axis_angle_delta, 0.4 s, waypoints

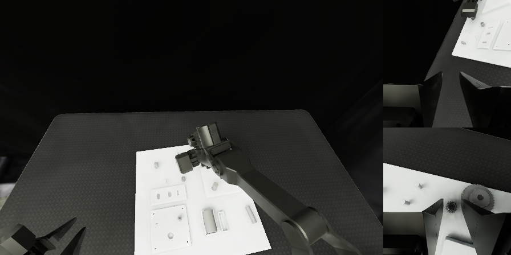R 548 -34 42, 58 23 -78, 36 -93 -1, 28. L 303 247 187, 87 -20 -45, -49 -42 -76, 27. Camera 232 25 602, 61 -6 -79, -7 -100 3

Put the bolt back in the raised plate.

right position: -0.1 0.0 2.2; rotation: 0.47 -0.81 0.34 0.1; gripper: 2.8
left position: 0.0 0.0 0.0; rotation: -0.91 0.41 -0.02 0.1; gripper: 2.6
